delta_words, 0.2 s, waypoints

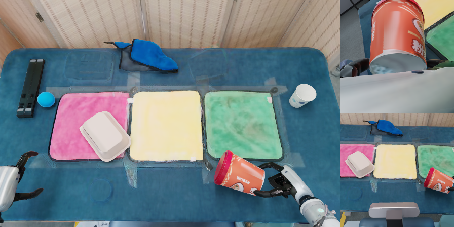R 262 752 103, -90 40 16, 34 44 83, 82, tips -6 82 138, -14 152 146, -20 83 87, -35 85 75, -54 85 73. L -397 674 117, 46 77 43, -10 -44 89, 94, tips 5 73 143, 15 156 148, 23 82 86, 33 89 71, 50 88 64. Camera 850, -2 91 41, 100 2 0

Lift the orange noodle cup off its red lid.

R left 14 up 21 away 35 tipaway 5 ccw 15 tipright 11 close 44t500499500 L right 64 down 11 away 21 tipnear 3 cw 4 tipright 2
